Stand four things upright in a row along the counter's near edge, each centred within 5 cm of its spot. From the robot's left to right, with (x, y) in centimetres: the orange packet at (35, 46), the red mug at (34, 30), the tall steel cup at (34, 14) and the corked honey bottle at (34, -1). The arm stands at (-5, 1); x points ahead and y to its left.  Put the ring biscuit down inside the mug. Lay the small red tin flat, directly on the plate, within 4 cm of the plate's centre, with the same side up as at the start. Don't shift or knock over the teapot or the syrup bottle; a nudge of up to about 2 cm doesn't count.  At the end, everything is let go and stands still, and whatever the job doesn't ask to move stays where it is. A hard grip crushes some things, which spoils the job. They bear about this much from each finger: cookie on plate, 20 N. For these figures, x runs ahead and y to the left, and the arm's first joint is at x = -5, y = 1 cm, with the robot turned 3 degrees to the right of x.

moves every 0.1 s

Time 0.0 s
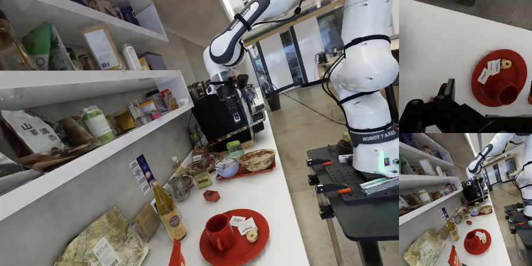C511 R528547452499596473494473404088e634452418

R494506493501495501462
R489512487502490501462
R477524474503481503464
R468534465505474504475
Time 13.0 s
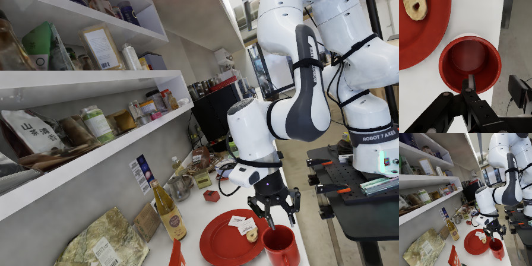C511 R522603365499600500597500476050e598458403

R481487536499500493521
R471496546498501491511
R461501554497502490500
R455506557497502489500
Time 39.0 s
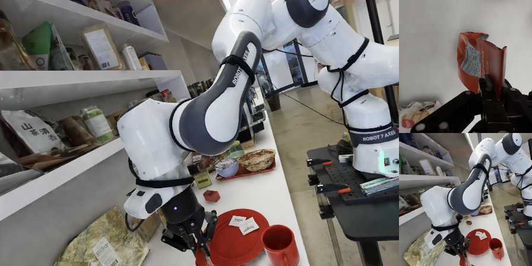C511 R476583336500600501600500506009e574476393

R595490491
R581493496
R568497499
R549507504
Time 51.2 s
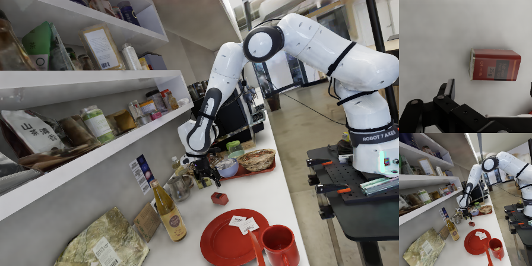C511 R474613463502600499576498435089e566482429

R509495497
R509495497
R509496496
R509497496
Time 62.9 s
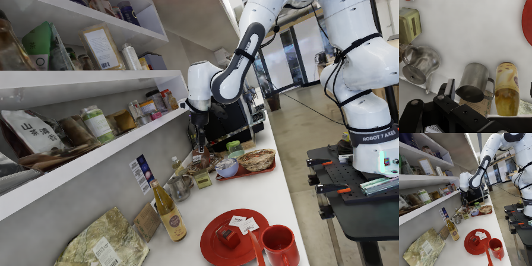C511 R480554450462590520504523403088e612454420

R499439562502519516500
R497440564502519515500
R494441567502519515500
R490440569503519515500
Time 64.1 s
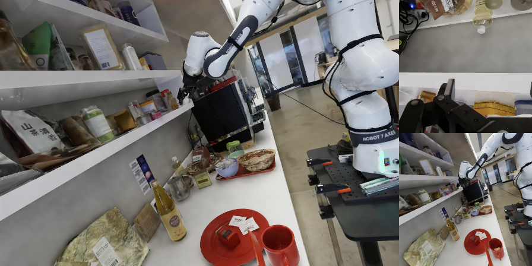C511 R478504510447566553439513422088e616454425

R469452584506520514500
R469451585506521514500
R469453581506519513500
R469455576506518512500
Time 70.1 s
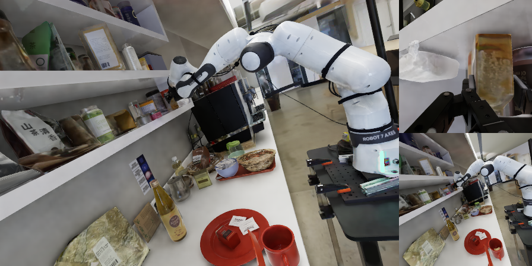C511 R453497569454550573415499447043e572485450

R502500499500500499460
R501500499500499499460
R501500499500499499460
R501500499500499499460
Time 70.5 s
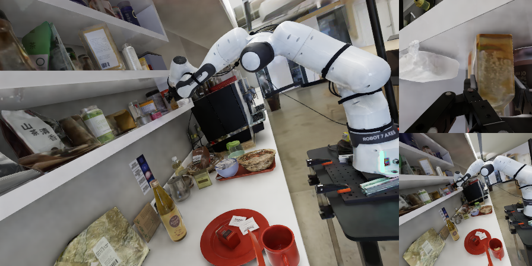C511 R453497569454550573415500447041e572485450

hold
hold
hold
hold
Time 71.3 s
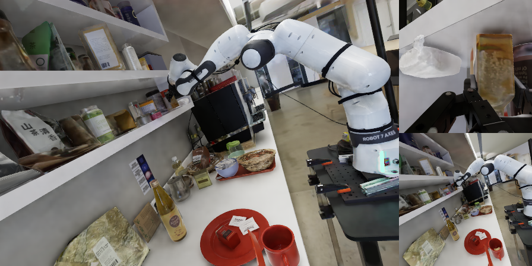C511 R455494569455551573415500447041e574483449

R532485481498503500490
R544491473497504499490
R555498466496506499490
R560501461495508500490
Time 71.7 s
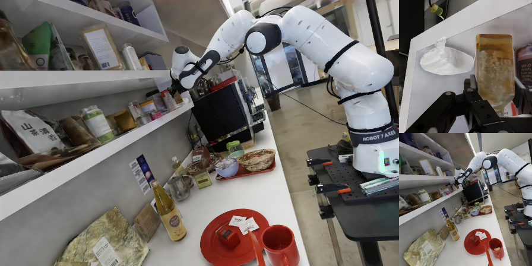C511 R466491563459554574414503450041e581473442

R557514457495513501490
R552526455495518502490
R544544451494527503490
R537556450495534504490
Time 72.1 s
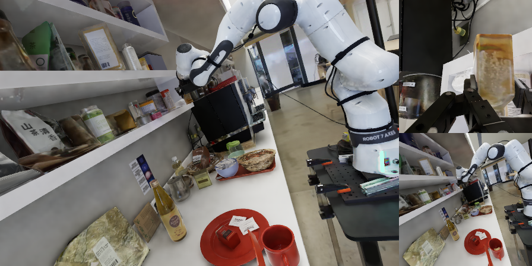C511 R481500551475559577406503467041e591463431

R532561449496539505490
R529561451498541505490
R528557453500540504490
R527552456502538504490
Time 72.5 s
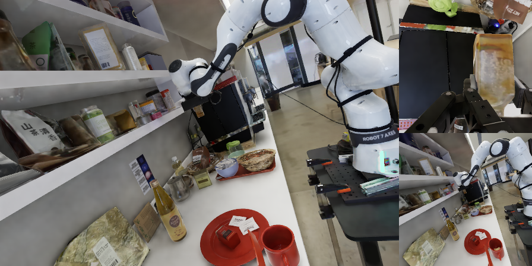C511 R492523532506565576400504505041e590462423

R526548456505532503490
R525547455506527503490
R526545451507521503490
R527543449508516503490
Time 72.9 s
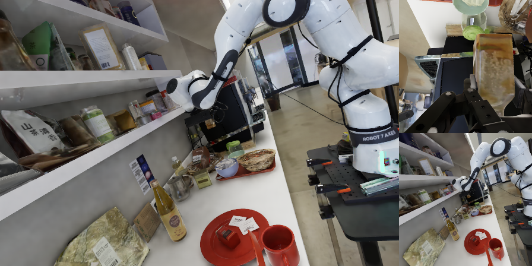C511 R501541515526564572405506530041e587463417

R528540446509510503490
R529537444509506504490
R531536441508503504490
R533535439507502505490
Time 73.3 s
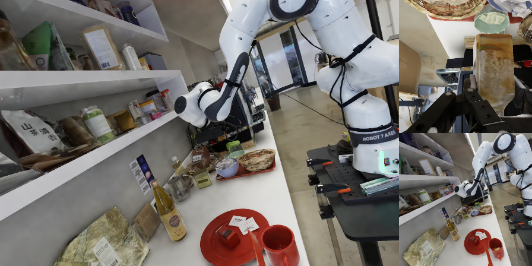C511 R511557497532559574407506535041e589462412

R533535438507501505490
R532535438507501505490
R531535439507501505490
R529536440507501504490
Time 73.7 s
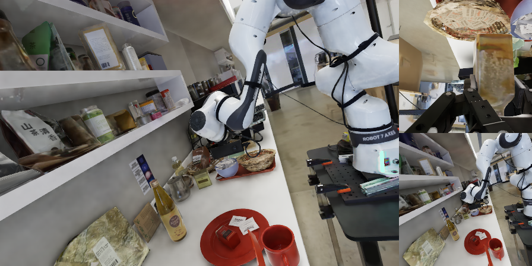C511 R522571476532556577406506534041e593460409

R528536442507501504490
R527537443507502504490
R522541451507503505490
R518545459506504505490
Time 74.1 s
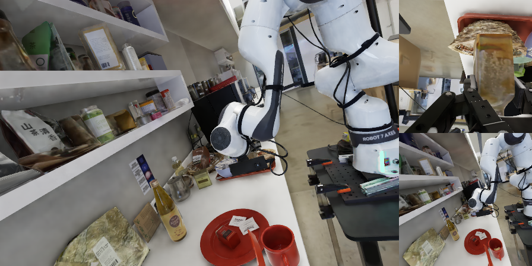C511 R533584457530552580405505532041e593461403

R509553475505504505490
R501561487504504505490
R494566497503504505490
R491567503503504505490e450548460
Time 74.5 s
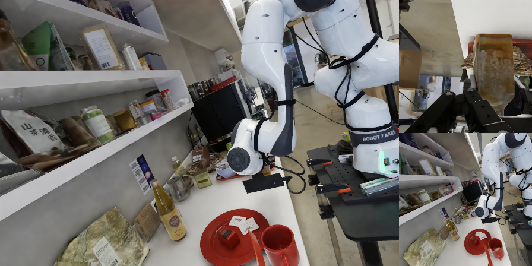C511 R539600450530551580405506532041e585467395

R488560505503504505490e455547462
R484551507504504506490
R481537507505504506490
R480528506504503507490
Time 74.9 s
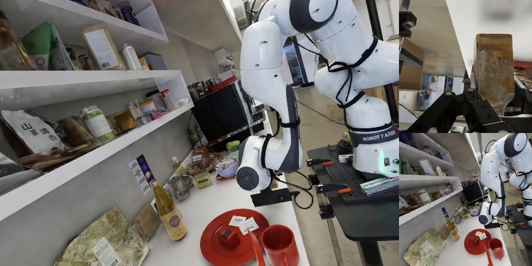C511 R541614451532550580406507533041e576476388

R481522505503503507490e485528474
R482518503503503507490e489525474
R482512504503502507490
R480508505503501506490
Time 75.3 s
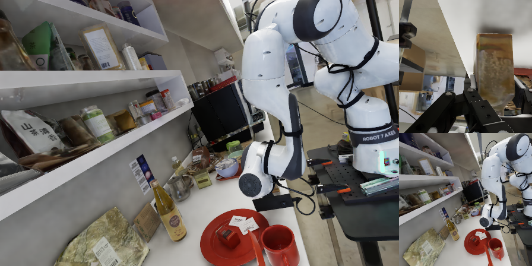C511 R541619450532550580406506534041e574480384

R479505506503502506490
R479503507502502506490
R480502507502502507490
R480502507502502506490
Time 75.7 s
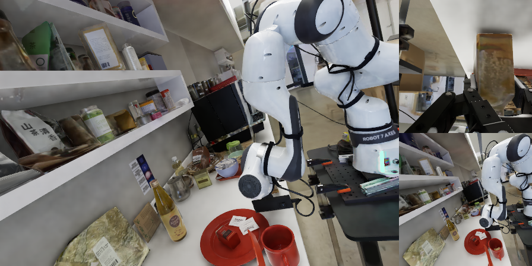C511 R540619450532550580406504535041e574481382

R484502505502502505539
R489502503502501504539
R494502501501500502539
R499502500501500501531
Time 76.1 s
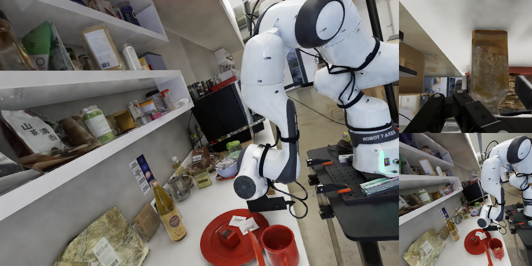C511 R536619452531550581406501535064e573483381

R501502499500500501521
R502501499500500500512
hold
hold
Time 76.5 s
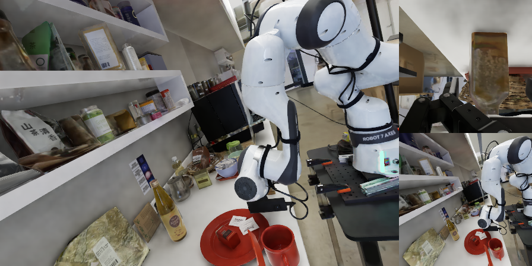C511 R536620451531549581406500535080e573483380

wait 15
R498489494
R496480489
R494464484
R494450482e532469503
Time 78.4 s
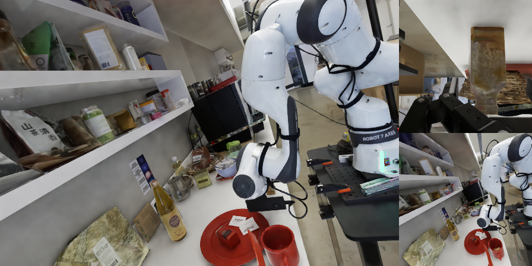C511 R535615449531550581407499536081e575480382

R495439483e539462507
R497433486
R493438490495497499500
R487444494492494500500
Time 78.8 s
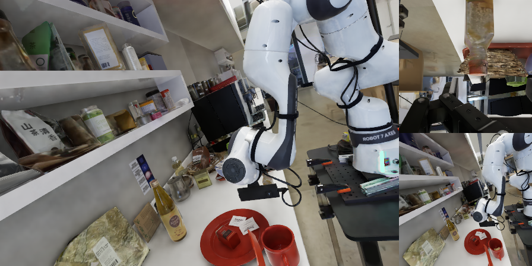C511 R531599445529551581406499534081e585470385

R470452500486486501500
R456457504481479501500
R441462506476473502500
R430465507472468503500
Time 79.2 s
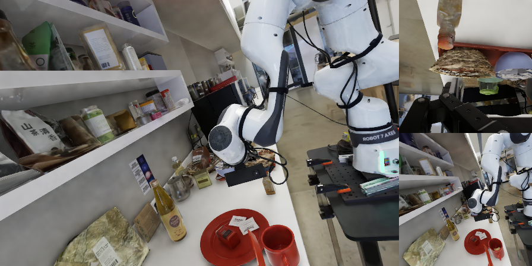C511 R517587445513566574401503515081e594461397

R422470511474466502500
R417473514477465502500
R412481519486465502470
R407489521493466502470
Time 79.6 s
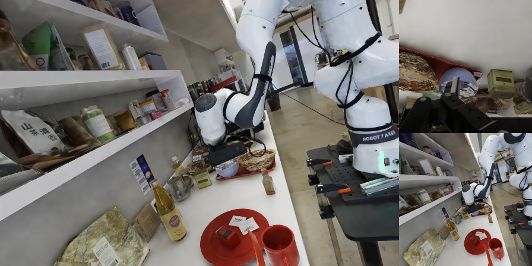C511 R494579448488582556402499480073e598458408

R406500523499467501472
R402510525504468500483
R399518527508468500493
R397522528509468500500
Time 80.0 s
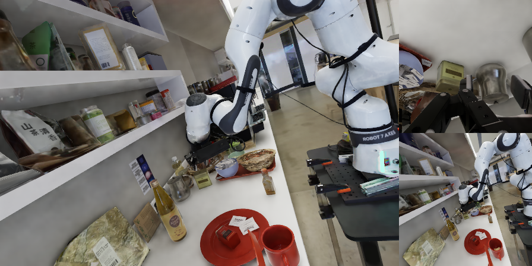C511 R469577454468582547413495450050e587463408

R396524529509468501500
R395524529508468501500
R399523528508470501500
R403522526507472501500
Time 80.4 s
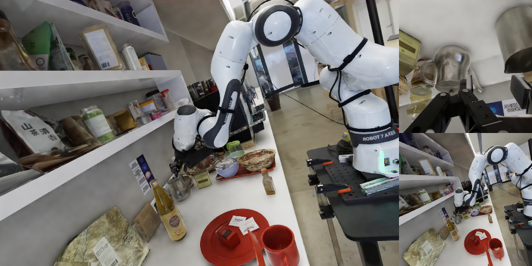C511 R444580462454579540432497426050e571475414

R417521520506477501500
R430520515504481502500
R450519508503487501500
R467518502502492501500
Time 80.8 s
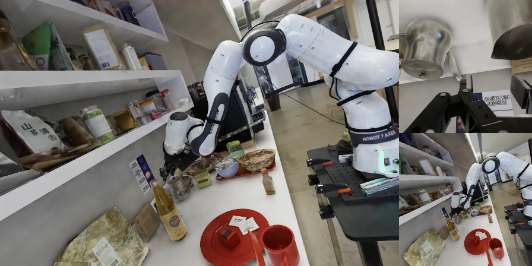C511 R428581467446577534445499416050e563485423

R478516498501495500500
R484515495501496500500
R488515495501497500500
R490515497
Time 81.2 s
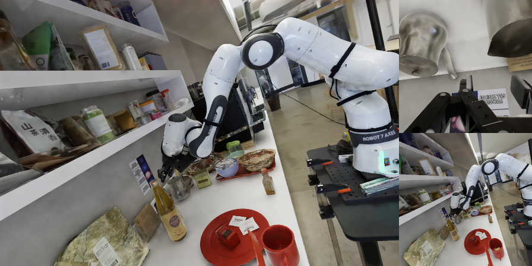C511 R425582467445577533447499415050e561487424

R492515498
R493511498
R495506499
R498500499
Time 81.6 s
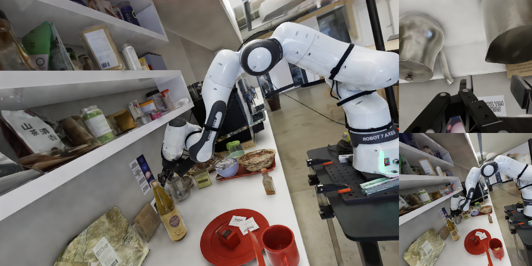C511 R423586466445577533449500414050e559491425

R500497500
R502496500
R503497500
R504498500
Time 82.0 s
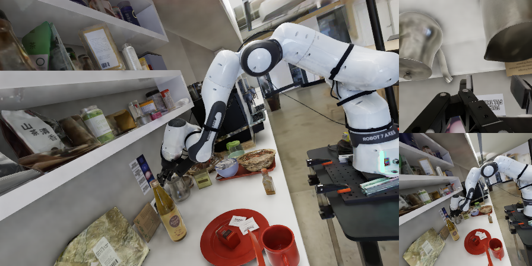C511 R422585466444576533449500414050e559491425

R504499500
R504499500
R504499500
R504499499
R504499499
R494500502
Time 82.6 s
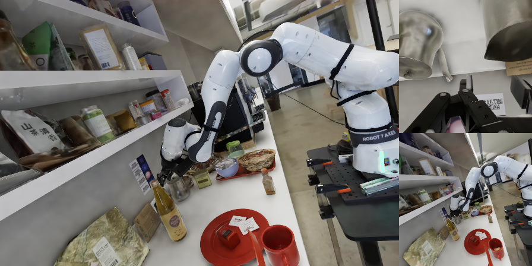C511 R422585467444576533449500414050e559491424

R484501506
R476505509
R469511511
R472524510
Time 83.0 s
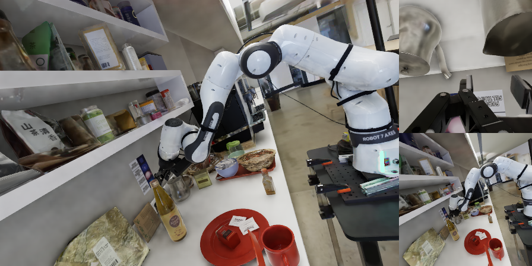C511 R419584467445576533449500414050e557494425

R477535510
R483543508
R486546506
R488541505
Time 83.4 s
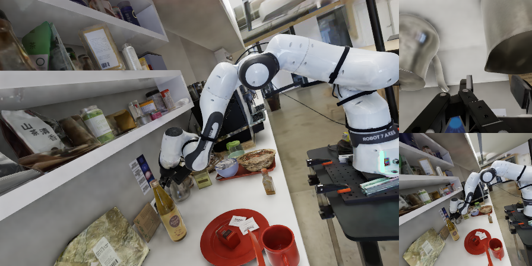C511 R417595468446578533449502414050e554501426

R489536505
R491530505499501503500
R492527505499501503500
R493522504499501503500
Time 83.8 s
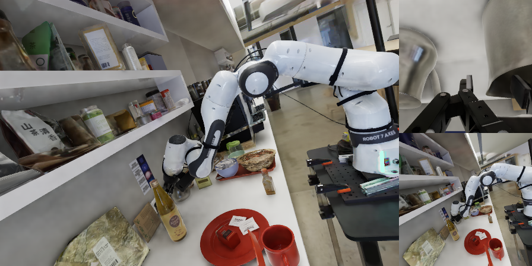C511 R417604468447578533450502414050e552506427

R494519503499502503500
R493513503500502503500
R492508503500502503500
R491505502500501503500
